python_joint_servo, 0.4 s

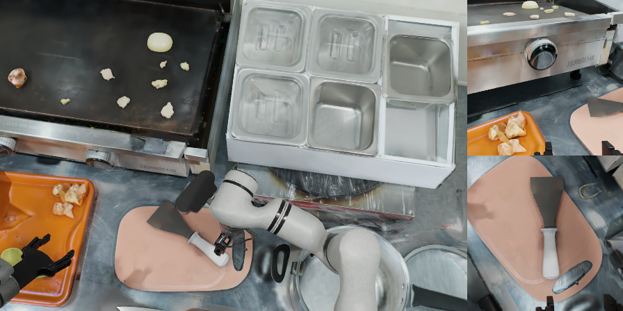R joints 106 94 -127 -59 -89 -97 192, 321 39 175, 4 4 -100, 88 -47 2, 63. L joints 21 -101 24 99 89 105 -120, 237 423 156, 75 -31 -58, -38 -93 0, 63. Camera 2 -21 1329, 41 7 -91, 17 -99 0
right.servo_j([1.849, 1.639, -2.215, -1.025, -1.548, -1.698, 3.349])
right.gripper.move(0.063)
left.servo_j([0.358, -1.755, 0.414, 1.726, 1.555, 1.840, -2.099])
left.gripper.move(0.063)

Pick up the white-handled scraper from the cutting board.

right.servo_j([1.893, 1.738, -2.235, -0.873, -1.565, -1.680, 3.275])
